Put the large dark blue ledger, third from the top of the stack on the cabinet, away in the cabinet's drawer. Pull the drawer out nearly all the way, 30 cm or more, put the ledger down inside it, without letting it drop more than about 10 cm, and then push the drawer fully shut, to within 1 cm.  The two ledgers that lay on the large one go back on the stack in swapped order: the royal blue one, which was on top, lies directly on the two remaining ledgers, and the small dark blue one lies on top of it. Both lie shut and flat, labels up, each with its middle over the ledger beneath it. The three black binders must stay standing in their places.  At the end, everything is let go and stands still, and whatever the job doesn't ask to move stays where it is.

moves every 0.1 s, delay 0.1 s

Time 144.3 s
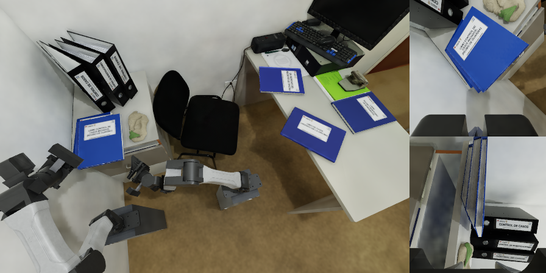C565 R413718329417506556493400500046 L365665295478578559571554455000

R534480536499504503500
R533481533499503502500
R522485521
R521484520499500503500
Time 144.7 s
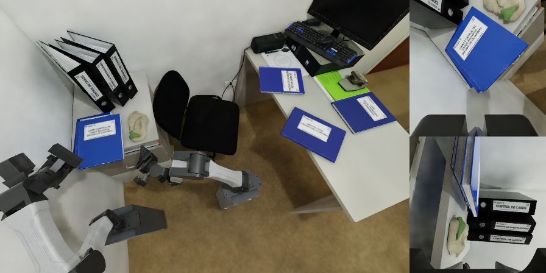C565 R424713340421506562493400501046 L365665295478578559571554455000

R523485521499500502500
R531485527499501501500
R524486523
R523485523499501502500
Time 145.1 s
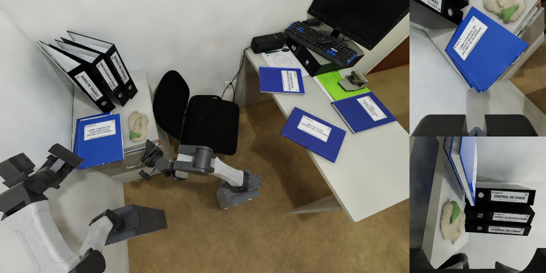C565 R432709348423506564494400502046 L365665295478578559571554455000

R524486522
R530486526499500500500
R524489521
R524489521499501500500
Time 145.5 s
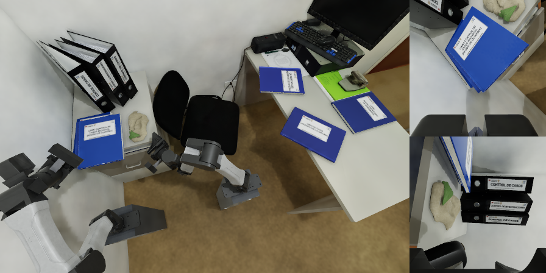C565 R440705356425506566495400503046 L365665295478578559571554455000

R525492520499501499500
R531493523498502498500
R524496520498502498500
R526499519498503498500
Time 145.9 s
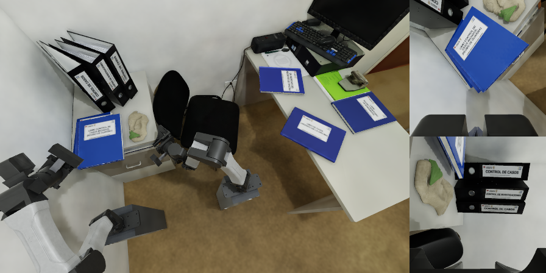C565 R448700363428504569497400503046 L365665295478578559571554455000

R528503517498504497500
R534505520497506496500
R540504525498510497500
R542503525498512497500
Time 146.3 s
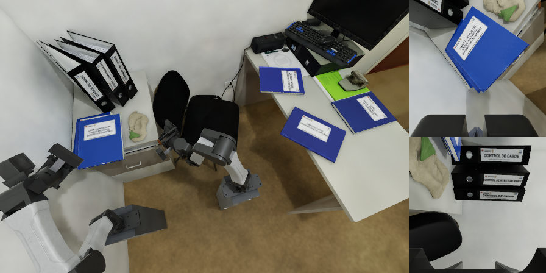C565 R456699369433505574497400503046 L365665295478578559571554455000

R541505522498512497500
R544506521498514497500
R547506522498517498500
R547507521498518498500
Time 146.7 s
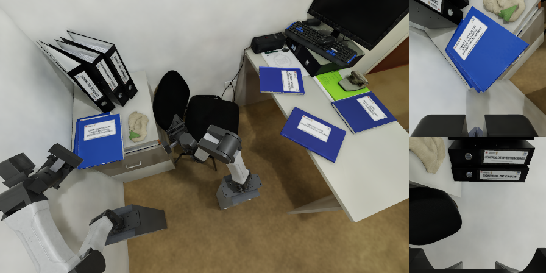C565 R468699376442506582496400504046 L365665295478578559571554455000

R548507521498519499500
R550506522498519499500
R550505521499519499500
R551504521499519500500
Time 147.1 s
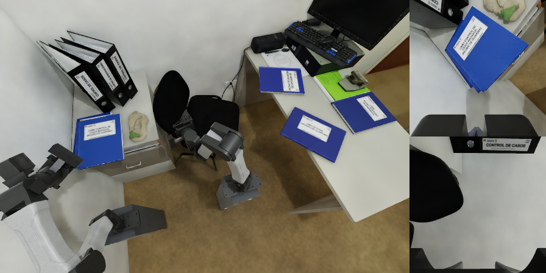C565 R480700383458507590496400506046 L365665295478578559571554455000

R550503520499519500500
R548503519499519500500
R549504519499519500500
R549505519499519500500
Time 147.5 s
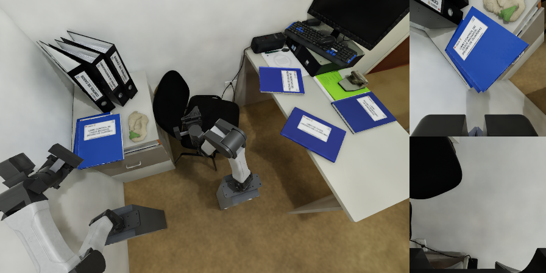C565 R494700389475507597497400507046 L365665295478578559571554455000

R547505519499519500500
R546505520499519500500
R545507521499519499500
R544510520498518499500
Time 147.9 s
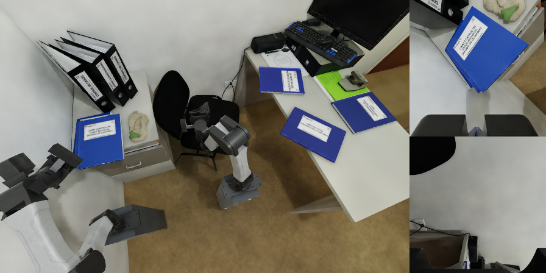C565 R507698396493505600500400505046 L365665295478578559571554455000

R545514520497519498500
R546516519496519497500
R544516519496518497500
R545516518495519497500
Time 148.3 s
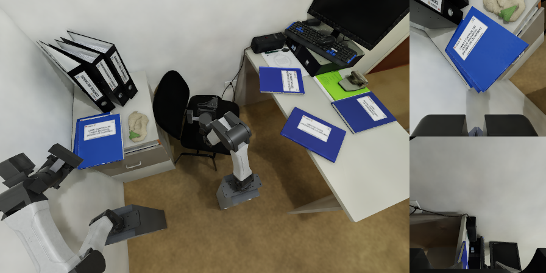C565 R520698403512504599502400503046 L365665295478578559571554455000

R545517518495519498500
R544517518495518498500
R545520518495518498500
R545522518494517497500
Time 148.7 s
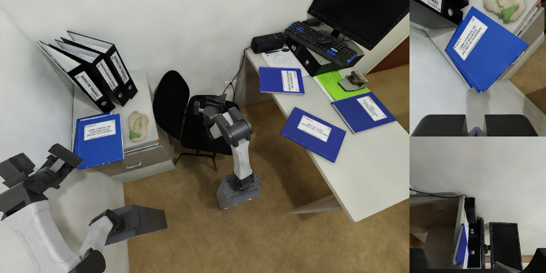C565 R533698409530503595503400502046 L365665295478578559571554455000

R543523517494517497500
R543524517495516497500
R542525517495515498500
R543527517495514498500
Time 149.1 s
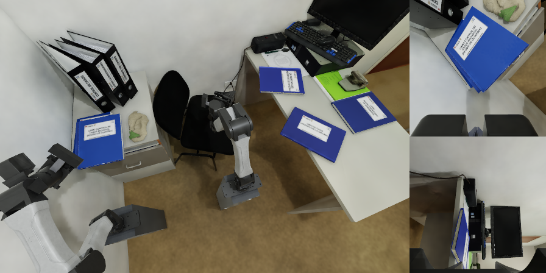C565 R546701416545503589503400502046 L365665295478578559571554455000

R543528517495514498506
R542529518495513497506
R541531518495512497500
R529527511494509498500
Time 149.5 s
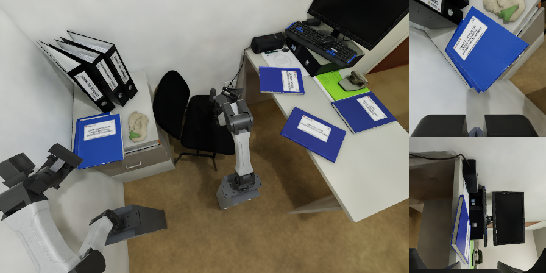C565 R559706423556502583503400500053 L365665295478578559571554455000

R529527511494509497500
R530527512495509497500
R536530518495510497500
R532529510494509498500
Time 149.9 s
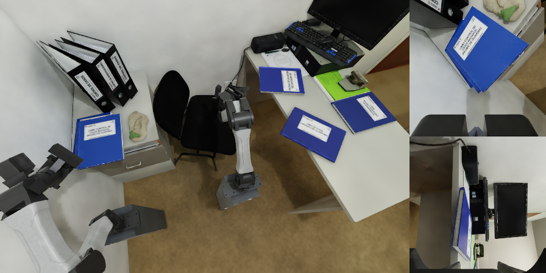C565 R567710429563501578503400499053 L365665295478578559571554455000

R533529509493510498506
R532529511494510498506
R533530516495510498500
R530531510493509498500
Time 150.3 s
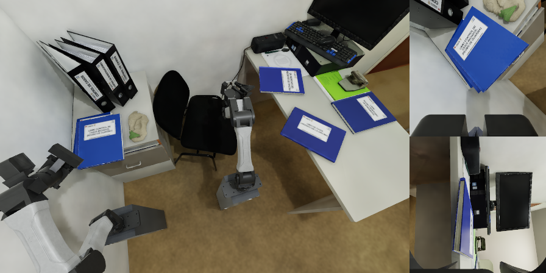C565 R576713434570499572503400496060 L365665295478578559571554455000

R529531505492508498500
R524529503492507498500
R520527505493506498500
R518526504492506498500
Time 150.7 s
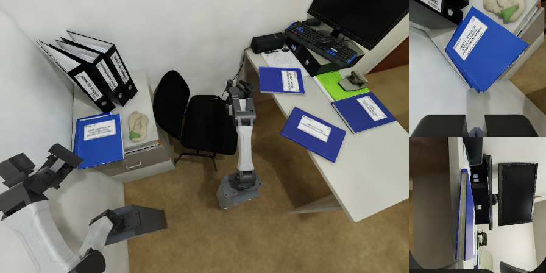C565 R584716437574499567502400496060 L365665295478578559571554455000

R517526502492506498500
R515525500492505498500
R514524499492504499500
R514524498492504499500
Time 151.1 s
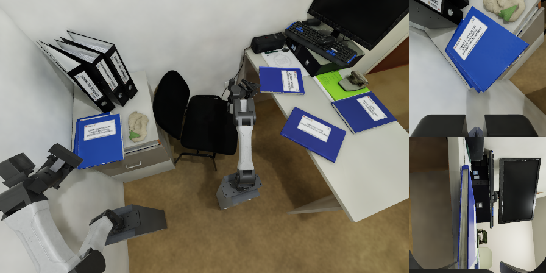C565 R587718440576499564501400497060 L365665295478578559571554455000

R514524498493504499500
R514524499493504499500
R511524497493504499500
R509524496493503499500
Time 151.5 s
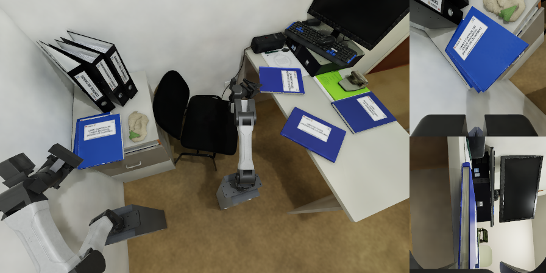C565 R589719441578499563501400496060 L365665295478578559571554455000

R508522495493503499500
R507521494493502499500
R507520494493502499500
R506520494493502499500
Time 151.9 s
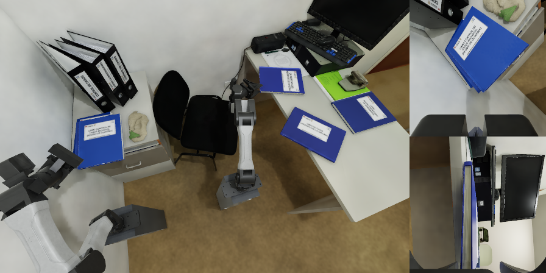C565 R590720441578499562501400497060 L365665295478578559571554455000

R506519495493502499500
R504515496495501499500
R501507498
hold
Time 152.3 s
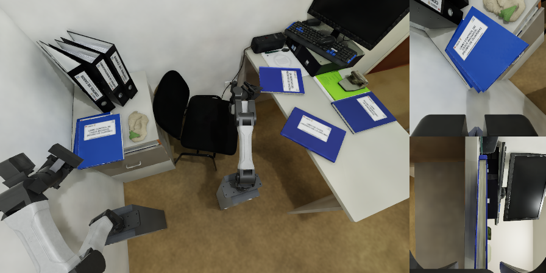C565 R592725439579502561500400504060 L365665295478578559571554455000

R499496501
R499496500
R499496500
R499496500
R499496501
R499497501
R499497500
R499496500
R499497500
R499497501
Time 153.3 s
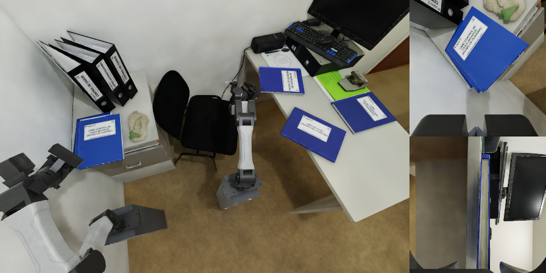C565 R592725439579502561500400504060 L365665295478578559571554455000

R499496501
R499497501
R499497501
R499497501
R499497501
R499497501
R508496500
R516495499500498501500
R522494500
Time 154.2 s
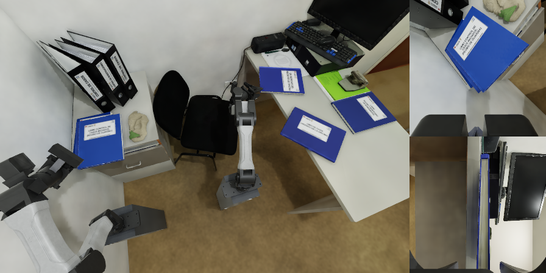C565 R592726439579503561500400504059 L365665295478578559571554455000

R528491503501498501500
R526489509503498501500
R520490513502498501500
R513491515502498501500
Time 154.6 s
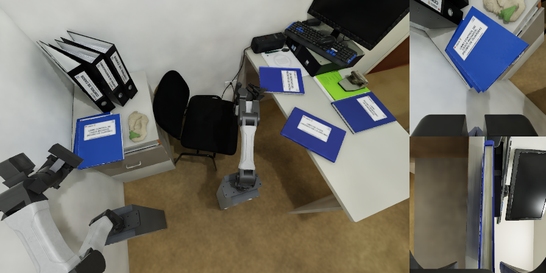C565 R600725438579503561500400505059 L365665295478578559571554455000

R506493515502498501500
R505499512
R507506509
R510509509
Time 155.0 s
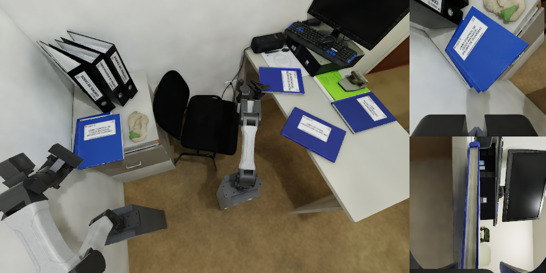C565 R601721441578500563500400501059 L365665295478578559571554455000

R512511509497499501500
R513514508497499501500
R510519505495500501500
R507521503495500501500
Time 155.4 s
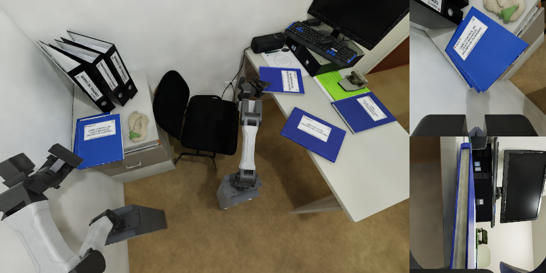C565 R604718443578499563500400499059 L365665295478578559571554455000

R505521502496500501500
R504520501496500501500
R504520501496500501460
R504520501496500501460
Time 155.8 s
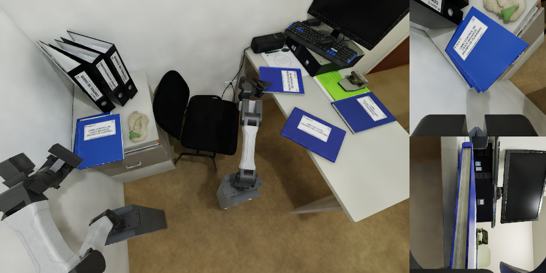C565 R604720444578500563500400500046 L365665295478578559571554455000

R504516501497500501460
R504504501500500500476
R503501501500500500484
R503502500499500500485
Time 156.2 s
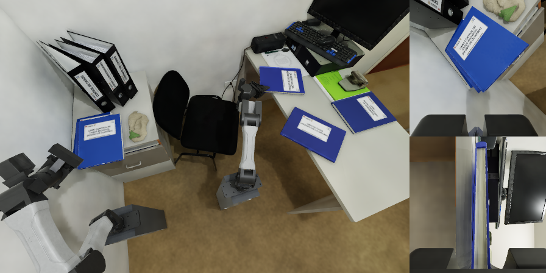C565 R604723444578502563500400502016 L365665295478578559571554455000

R503502500499500500485
R503502500
R502502500
R502502499
R501502499
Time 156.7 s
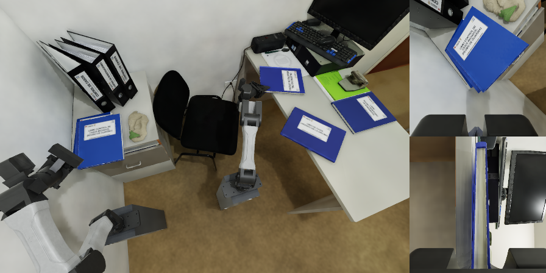C565 R604723444578502563500400502016 L365665295478578559571554455000

R501502499
R501502499
hold
R500502499
R500502499
R500502499
R500502499
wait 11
R500487499502500498490
R500474499505500496490
R497459497506500495490
R493443495507500495490
R486427491507500495490
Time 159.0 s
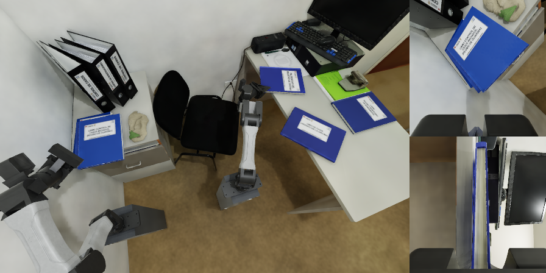C565 R605723443576502564500400503016 L365665295478578559571554455000

R486429493508501495490
R480417493511501495490
R483421497514501496490
R484424499515501496490
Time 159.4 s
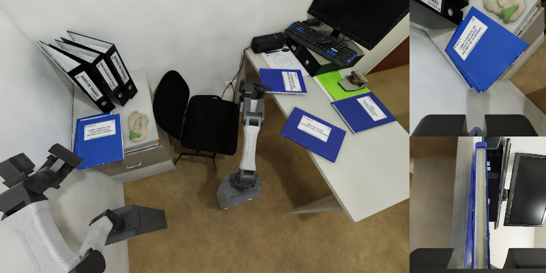C565 R604720440576507564500401511016 L365665295478578559571554455000

R486427503518501496490
R473420497519497496490
R473421497519497496490
R474422499520497496490
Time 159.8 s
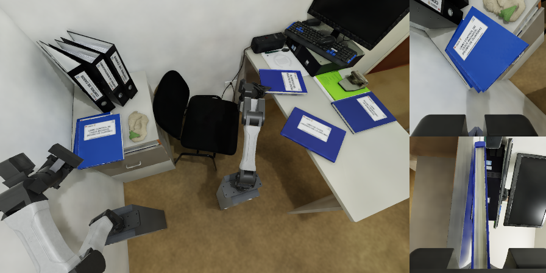C565 R602717437576510564500401515016 L365665295478578559571554455000

R479426506522498496490
R483426507522498496490
R484426507522498496490
R484426507522498496490
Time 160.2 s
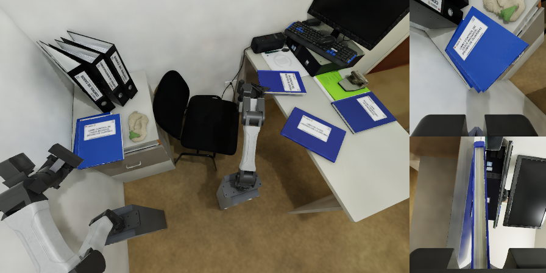C565 R601717436576510564500401516016 L365665295478578559571554455000

R485428507523498496490
R475420499523495498490
R483426496523496499490
R479434489523494500490
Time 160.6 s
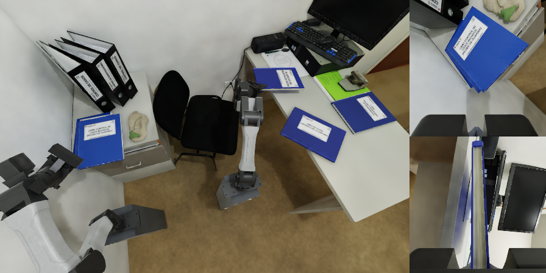C565 R593708437572508569497401516016 L365665295478578559571554455000

R475447487522491501490
R469461481519488501490
R463468481517486502490
R459466484519484503490
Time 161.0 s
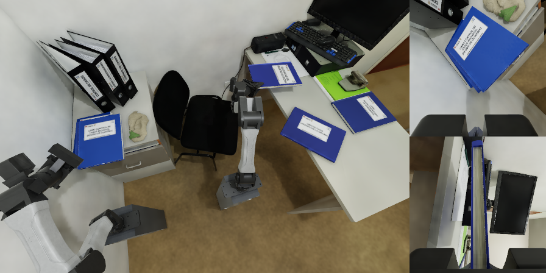C565 R584703431566508575495401514016 L365665295478578559571554455000

R458460487521483504490
R471454493524487504490
R473450493525488505490
R472449490526489506490
